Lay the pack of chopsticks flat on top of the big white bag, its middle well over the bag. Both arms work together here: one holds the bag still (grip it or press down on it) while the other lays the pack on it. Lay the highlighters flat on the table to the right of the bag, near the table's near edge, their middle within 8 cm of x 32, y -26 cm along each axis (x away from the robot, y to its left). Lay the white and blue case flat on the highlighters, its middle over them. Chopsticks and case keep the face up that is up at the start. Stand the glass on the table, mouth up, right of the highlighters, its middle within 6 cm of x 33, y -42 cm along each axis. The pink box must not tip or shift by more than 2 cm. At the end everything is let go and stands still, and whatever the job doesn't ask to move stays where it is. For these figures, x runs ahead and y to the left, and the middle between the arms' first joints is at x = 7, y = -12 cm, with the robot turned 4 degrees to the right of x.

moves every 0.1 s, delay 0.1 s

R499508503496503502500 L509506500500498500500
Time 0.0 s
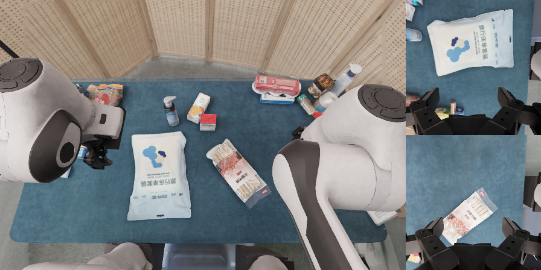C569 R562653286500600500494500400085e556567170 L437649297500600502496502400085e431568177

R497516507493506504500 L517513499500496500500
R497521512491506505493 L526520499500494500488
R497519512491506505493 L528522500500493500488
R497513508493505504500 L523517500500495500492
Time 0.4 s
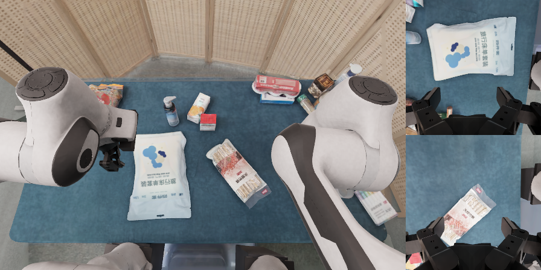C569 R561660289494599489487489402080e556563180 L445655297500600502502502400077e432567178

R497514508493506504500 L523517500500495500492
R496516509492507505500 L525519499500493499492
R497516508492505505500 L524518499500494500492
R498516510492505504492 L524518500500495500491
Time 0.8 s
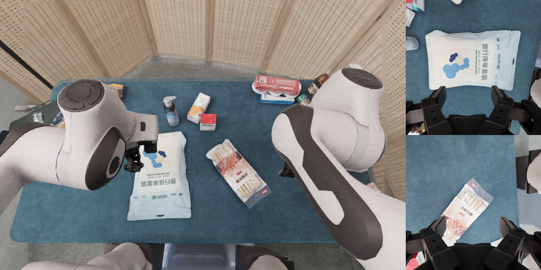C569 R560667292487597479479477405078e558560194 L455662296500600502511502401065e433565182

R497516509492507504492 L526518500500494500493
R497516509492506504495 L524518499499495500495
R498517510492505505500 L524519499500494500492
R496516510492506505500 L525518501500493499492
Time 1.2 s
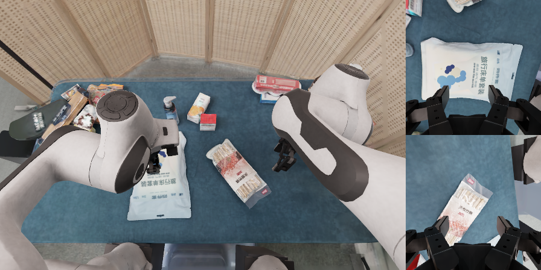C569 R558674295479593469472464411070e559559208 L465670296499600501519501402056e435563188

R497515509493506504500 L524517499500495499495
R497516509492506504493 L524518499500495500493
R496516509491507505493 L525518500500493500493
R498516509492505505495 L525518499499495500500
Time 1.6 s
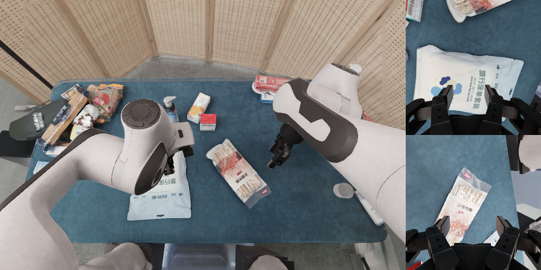C569 R557681298470587461467452419065e560561221 L474677296499600502528502404044e437562195

R498517510493505505500 L525518501499495499492
R496516509492507505500 L525518501500493499492
R497515509492506504500 L524517499500494500495
R498517510492505504492 L524518499500495500493
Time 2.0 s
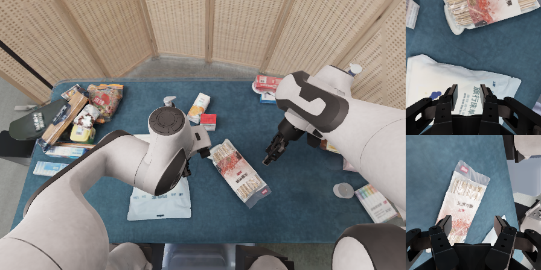C569 R555688301461580454463441428062e562566235 L485685295500600501536501407034e440560204

R496516511492506505492 L524518501500494500493
R498515509493506505495 L523518501500495500493
R498517509492506504500 L524518501500494500492
R496516509491506505500 L524517501500493501492
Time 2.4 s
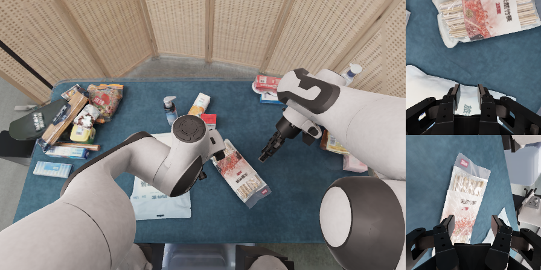C569 R554695304452572449462431439054e565572247 L495692295500600500543500410025e444560215

R496515510493505505500 L523517499500495501495
R498518510493506504492 L524519500500495500493
R497517510492507504492 L524519502500493500493
R497515509492505505495 L524518500500495500493
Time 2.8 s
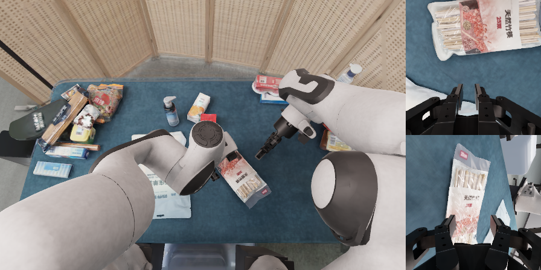C569 R553702308443562447461422451048e567580257 L504700294500600500551501414015e447561226

R498515509493504504500 L521515501500496500493
R498511508494505503500 L515511501500495500493
R497509508495504503500 L515511500500496500495
R498509505496503503500 L513510501
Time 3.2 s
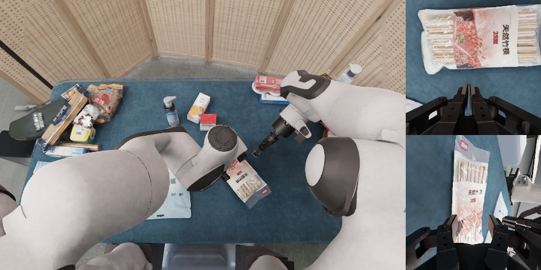C569 R551708311436554445462416462046e570588265 L513706294500600500557500418004e449564237

R499506504497502502500 L508507502500498500500
R499505504498502501494 L507505501
R499505504497502501494 L507505500500498500490
R499506504497502502500 L507505500
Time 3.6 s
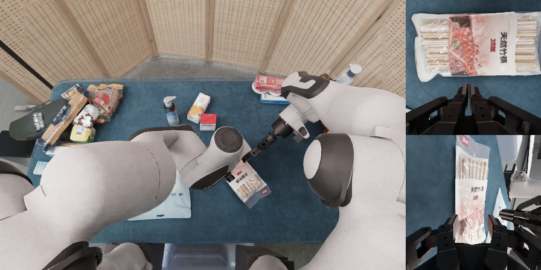C569 R551711312433550445463413467042e572592268 L516708294500600500559500419003e450566242

R499506504497502502500 L506505501
R499505504498502502500 L506505502500498500500
R499505503498502502500 L506505501
R499504502 L505504500
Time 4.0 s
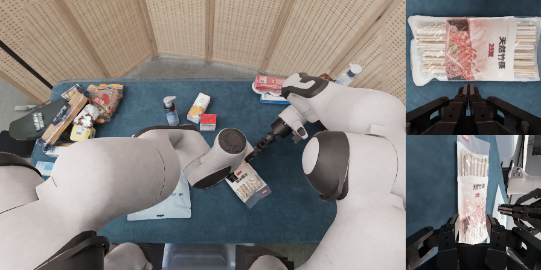C569 R550713313430546445464411471040e573595270 L519710294500600500561500421001e451567244

R500502502 L502502501
hold
hold
hold
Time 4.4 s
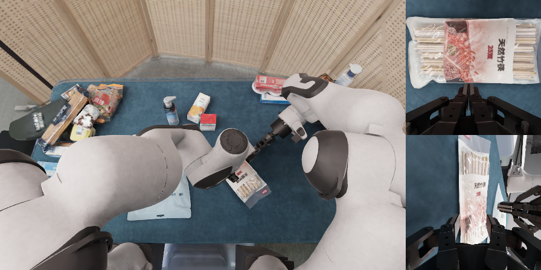C569 R550714314430545445464411472040e573597271 L519711294500600500561500421001e452568246

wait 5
L502507501
L505514502
L505518501
L502515501
L499508501
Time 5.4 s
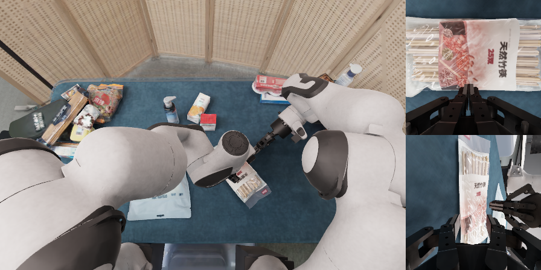C569 R550714314430545445465411472040e573597271 L521716294500600499561499421001e454571250

L499506501
L500506500
L500505500
L500504499
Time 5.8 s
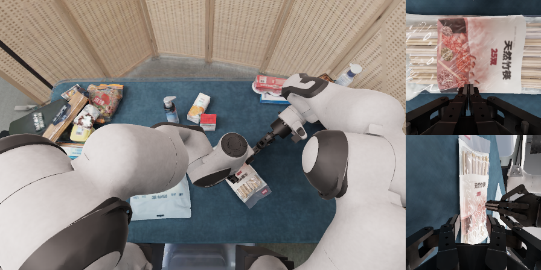C569 R550714314430545445465411472040e573597271 L520719295500600500561500421001e455572252

L500506499
L500505499
L499505500
L499505500
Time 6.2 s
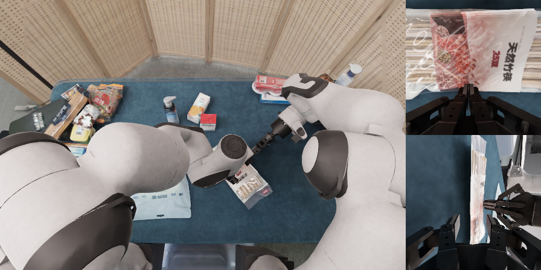C569 R550714314430545445465411472040e573597271 L520721294500600500561500421001e455573254

L499504500
L500502500
hold
hold
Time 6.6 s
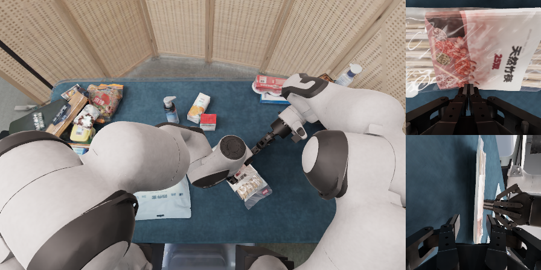C569 R550714314430545445465411472040e573597271 L520722294500600500561500421001e456574254

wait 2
R494504494
R487508489
R483510486
R484507487
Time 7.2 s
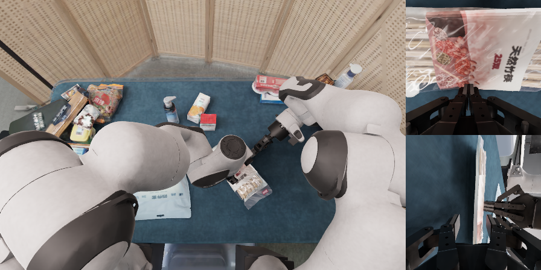C569 R547716311429545445465410473040e573596271 L520722294500600500561500421001e456574254

R487503489
R489502489
R489502490
R488502491
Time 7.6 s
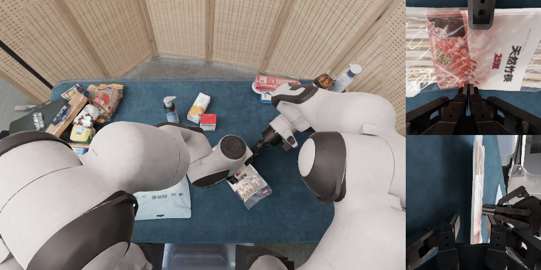C569 R542718306429545445465411472040e570594270 L520722294500600500561500421001e456574254

R489501492
R491501492
R496500496500500499460
R500500498500500500460
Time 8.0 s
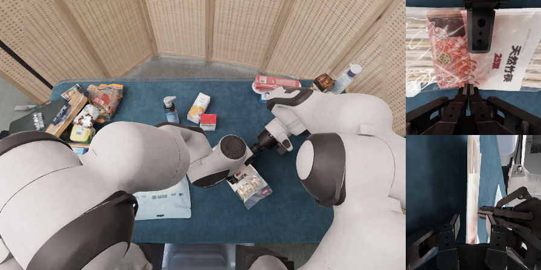C569 R538718303430545445465411472038e569593269 L520722294500600500561500421001e456574254

R501500500500500500464
R501500499500500500472
R500500499500500500481
R500499499500500500487
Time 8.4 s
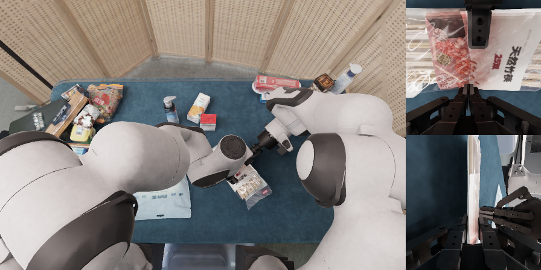C569 R538718303429545445464411473013e569593269 L520722294500600500561500421001e456574254

R500499499500500500488
R500499499500500500488
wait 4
L499491499
L498481498
L495469497
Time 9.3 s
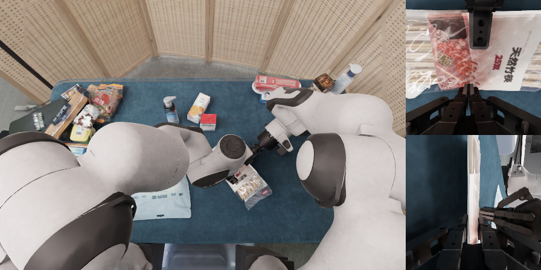C569 R538718303429545445465411473012e569592269 L520720294500600500561500421001e455573252

L493465496
L495478497
R500495501 L487488499499502500499
R500489501 L480492500499504500499
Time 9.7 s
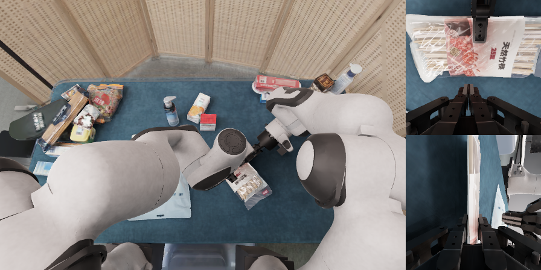C569 R538718303429545445464411473012e569592268 L517709294500600500561500421001e450566241

R500486500 L468491504500506500499
R500488499 L466494504501507500499
R500491498 L469501501500506500499
R499490499 L469502504500506500499
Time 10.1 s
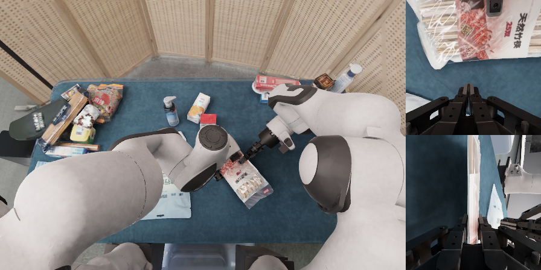C569 R537713303429545445464411472012e568589266 L505706295500600500554500416001e447563235

R498487499 L468499505500506500499
R498486499 L466499505500506500499
R499492499 L480500502500504500499
R498494499 L481500502500504500499
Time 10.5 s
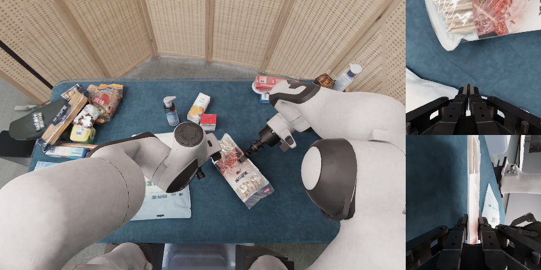C569 R537708304429545445464411472012e568586264 L491707297499600500546500411001e445562230

R495493499 L475500504500506499499
R493489499500501500490 L462500505500507500499
R495492500 L477500502500504500499
R495496499500502500490 L483499502500504500499
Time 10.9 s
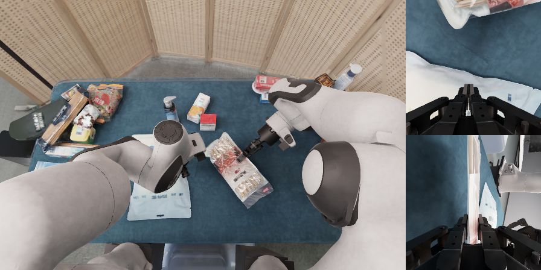C569 R535705303429545446464411472012e567584262 L479707298500600500539500408001e443561227

R491498500500503500490 L477499504500506500499
R488495500 L462500506500506500499
R492496500 L477500503500504500499
R492497501500502499490 L482500502500504499499
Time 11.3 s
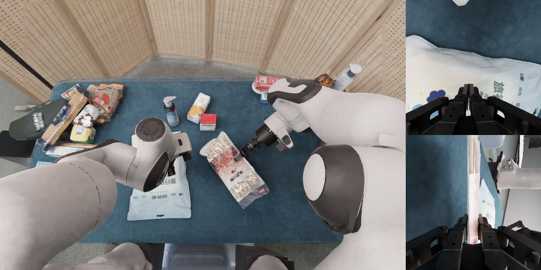C569 R531703303428545448464411473012e566582260 L468707300499600500532500405001e441560226

R489498501500504500490 L476500503500506500499
R485496499500503500490 L463500505500506500499
R490498499 L478500504500504500499
R490499501500502500490 L482500503500505500499
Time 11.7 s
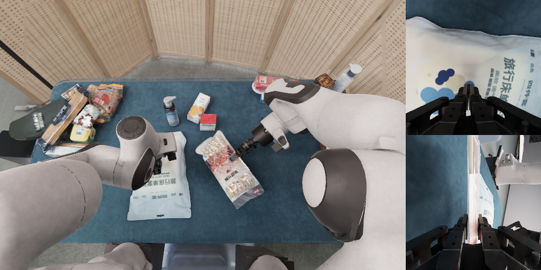C569 R527702303426545450463411474012e565581259 L457707301500600500525500403001e439560225

R487499501500503500490 L475500504500506500499
R484498500500503500490 L465500505500506500499
R489498500 L480500503500504500499
R493499500500502500490 L489499502500503500499
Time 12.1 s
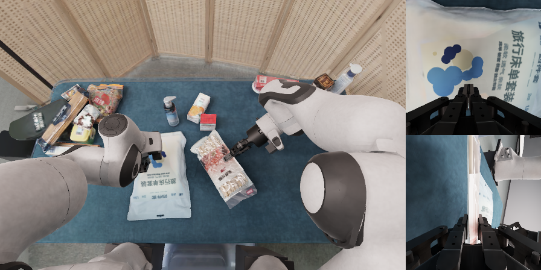C569 R522701303425545452462411476012e563580258 L446707303500600500517500401001e437560225

R494500500 L487499502500503500499
R492499500500502500490 L481500503500503500499
R492499501 L485500502500503501499
R495499500 L493500501
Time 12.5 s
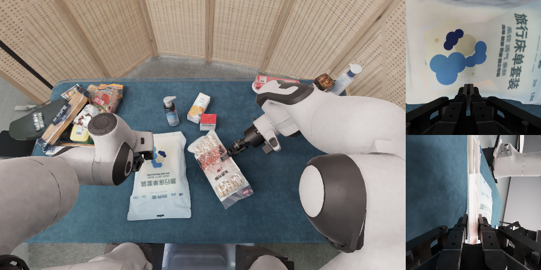C569 R519701303424545454462411476012e563579257 L440707303500600500513500401001e436560225

R496500500500501500490 L493500502500502500499
R495500500 L492500502
R494499500500502499490 L493501502
R494499500 L495501502500502500499
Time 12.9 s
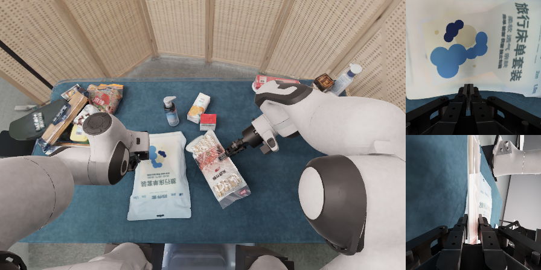C569 R517700303423545455461411477012e562579257 L437707304500600500511500401001e436560225

R495499500 L494501502
R496500500 L493500502
R497500501 L496500502
hold
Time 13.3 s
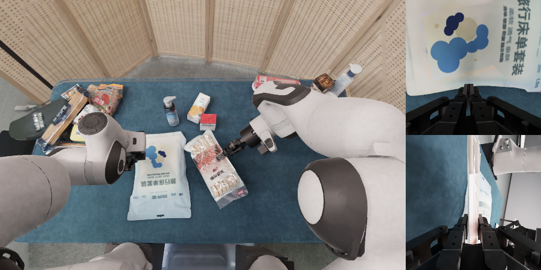C569 R515700303423546456461411477012e561578256 L434707304500600500509500400001e435560226

hold
hold
hold
hold
hold
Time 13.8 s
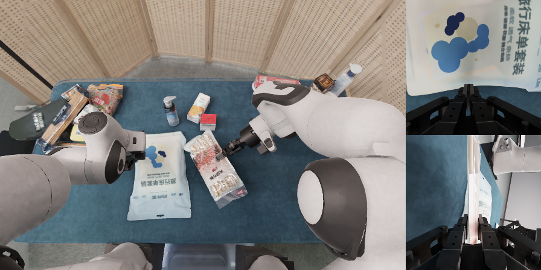C569 R515700303423546456460411477012e561578256 L434707304500600500509500400001e435560226

hold
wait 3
R490501500500503500490 L500509500
R480501500500505500490 L500517500
R469502499500507500490 L500517500
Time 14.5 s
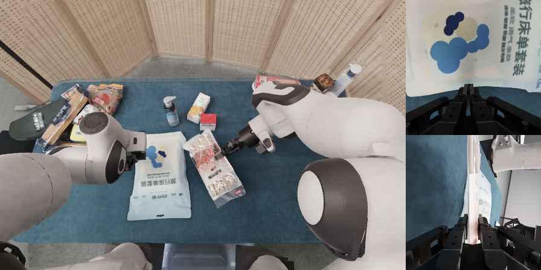C569 R512700304421545458460411479012e561578256 L435709304500600500509500400001e435560228

R465502499500508500490 L499510501
R468502500500508500490 L499503501
R469502500500507500490 L499504501
R467501501500508500490 L500505500
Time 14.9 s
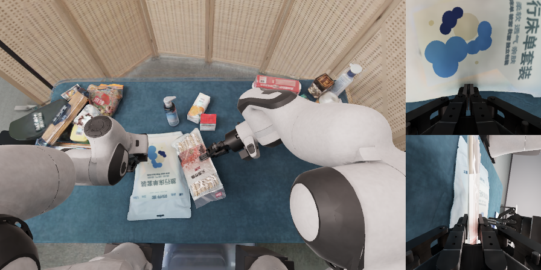C569 R499701304417545466458411484012e557576254 L435713304500600500509500400001e434562233

R464502500501508500490 L500505500
R478502498501505499490 L499504500
R479501500500505499490 L499505500
R474500503500507500490 L499506500
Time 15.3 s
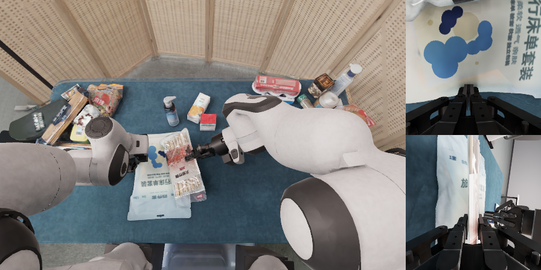C569 R486702304415545475456411488012e553575252 L435714304500600500509500400001e433562235

R463502500501508500490 L499506500
R463503498501508499490 L499504500
R471502500500508500490 L499503500
R479501501500506500490 L499503500
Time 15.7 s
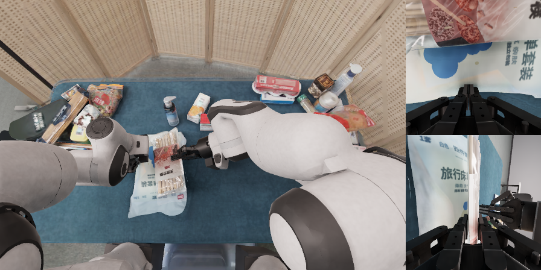C569 R472702304412545484455411493012e549575251 L435715304500600500509500400001e433562236

R483503501501504500490 L499503500
R485505501501504500490 L499503500
R487505501500504500490 L499503500
R493503500 L499503500
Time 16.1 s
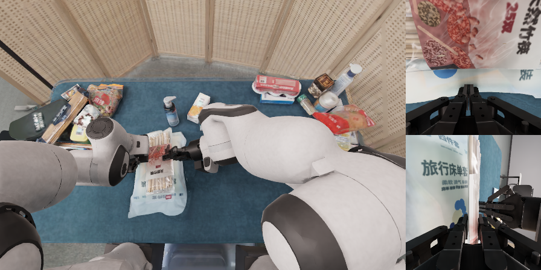C569 R465703304411545491455411496012e546575251 L435715304500600500509500400001e433562236

R495504501 L499503500
R496506501 L499503500
R495508500 L499503500
R496506500 L499502500
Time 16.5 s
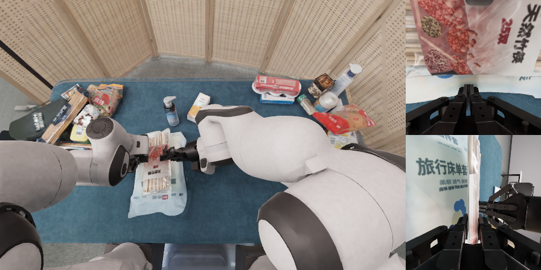C569 R463705304411545492455411497012e545576252 L435715304500600500509500400001e433562236

R498505501 L499502500
R499507501 L499503500
R499508500 L499503500
R499505500 L500502500
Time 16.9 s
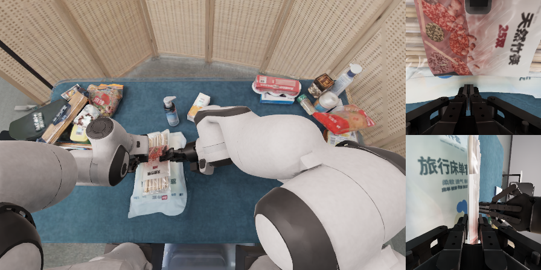C569 R462707304411545492455411497012e545578254 L435715304500600500509500400001e433562236

L500502500
L499503500
L499503500
L499502500
L500502500
L500503500
L500503500
L499502500
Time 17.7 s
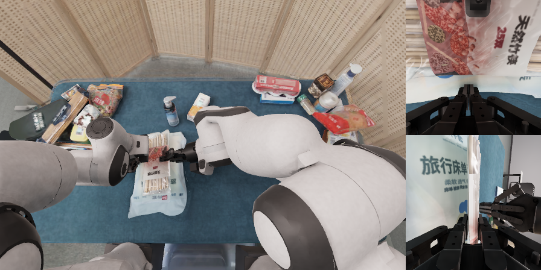C569 R462708304411545492455411496012e544578255 L435715304500600500509500400001e433562236

L499502500
L500503500
L500503500
L500502500
R500500500501501497514 L500502500
R500500500501501493500 L500503500
R499500499501500491520 L499503500
R499500499500499491512 L500503500
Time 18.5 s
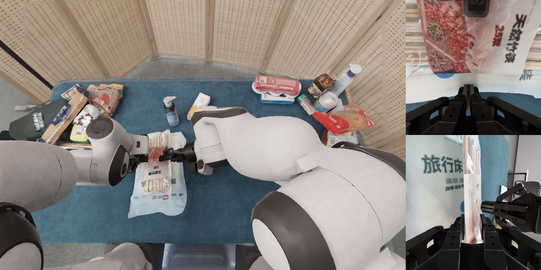C569 R462708305414551493449414496024e543577253 L435715304500600500509500400001e433562236

R502503499500500491516 L500502500
R503502500500500490512 L500502500
R508502500500500486509 L500502500
R514503500501500482500 L500503500
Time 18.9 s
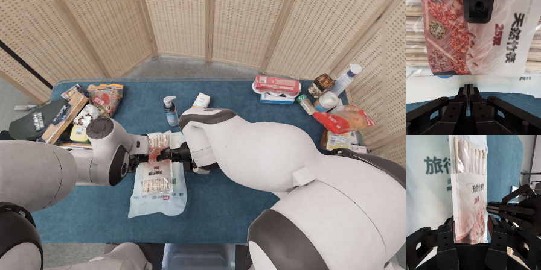C569 R463708305422563494438422495044e541574248 L435715304500600500509500400001e433562236

R517503500501500481500 L500503500
R517503499501499481500 L500502500
R519498501501499480500 L500502500
R521492502501500480500 L500503500
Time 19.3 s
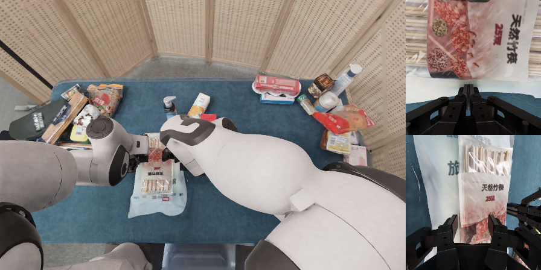C569 R469709305442581495419442493045e539571242 L435715304500600500509500400001e433562236

R523486500501500480500 L500503500
R524485499501500480500 L500502500
R529488498502496486500 L500495500
R532491497502492492500 L500488500
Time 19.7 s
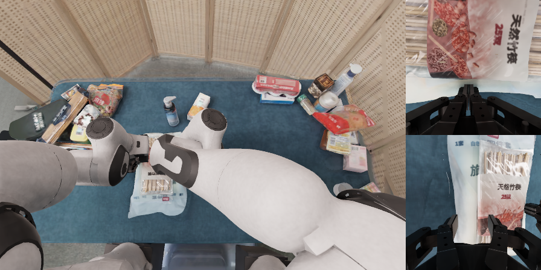C569 R478703305466594497407466490045e540567233 L435715304500600500509500400001e433562235

R538497496502490497500 L498484499
R537500494503488499500 L498485499
R533502492503488500500 L498489498
R533502493503488501505 L496490498
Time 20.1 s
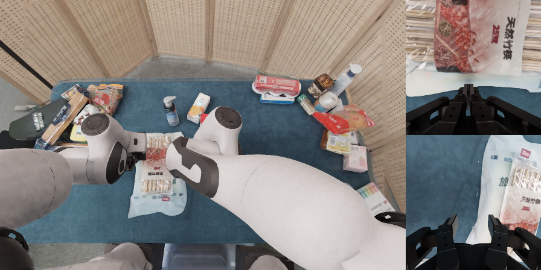C569 R493701303471595496408471474045e545564227 L434710305500600500509500400001e434561229

R534501494503488501505 L494489498500501500499
R534501494503488501500 L493489498
R534501493503488500500 L488493498500501500514
R534501493503488501500 L483497498500502500506
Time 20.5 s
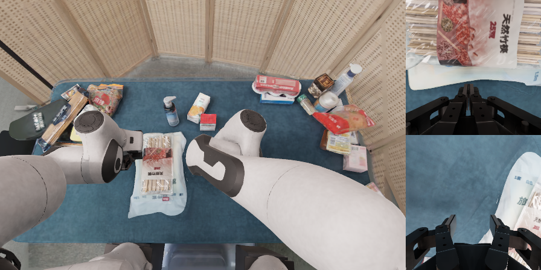C569 R507702301470595495415471457049e549562224 L431706304500600500508500400002e434560225

R535501493503488501500 L480499497
R535500493502488500500 L480499497500502500504
R534500493503488500500 L478499497500502500507
R534501494503488500500 L476500497
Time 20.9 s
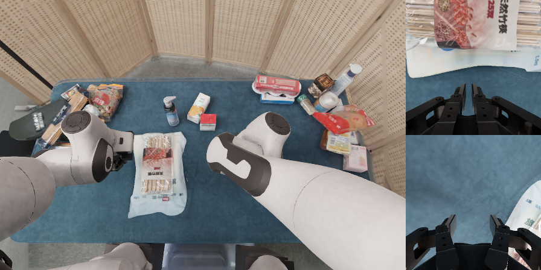C569 R521702298470595493424472441049e553561220 L424705304500600500506500400013e433560224

R535502493503488500506 L475500498500502500505
R535501493502487500506 L475501498500503500507
R535500493503488500500 L474501499500502500505
R536501494503488501500 L474501498500502500507
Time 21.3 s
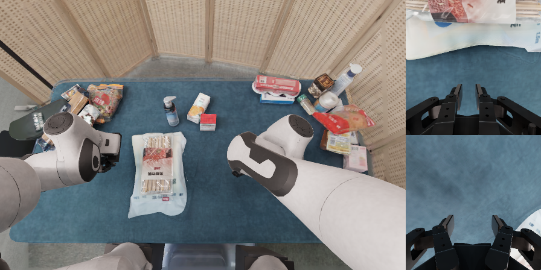C569 R536702295470595492437474427055e557560217 L413706302500600500503500400021e431560224

R535502493503488500500 L474501499501502500507
R535501493502488500500 L474501498501502500505
R535500493503488500500 L474502498500502500507
R535501493503487500500 L475501498500502500507
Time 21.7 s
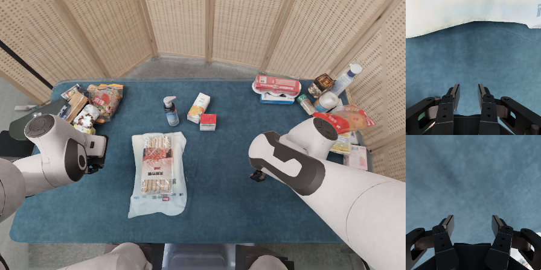C569 R550703293471595491451477416055e560560216 L402706301500600500501500400028e428560226

R535502493503488500500 L475501499500502500507
R535501493502488500506 L474501498500502500507
R536501494502487500506 L474501498500503500507
R536501494502488500500 L474501498500503500506
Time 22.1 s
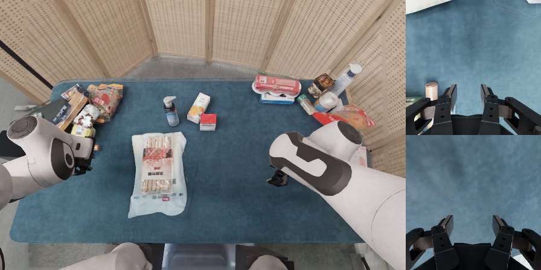C569 R565703290472595490468481407059e563560215 L391707301500600500498500400039e426561228

R536502494502488500500 L474501498500502500507
R536502493502487500500 L475501499500502499507
R536502494502488500500 L475501499500502499505
R536502494503488500500 L475501499500502499507
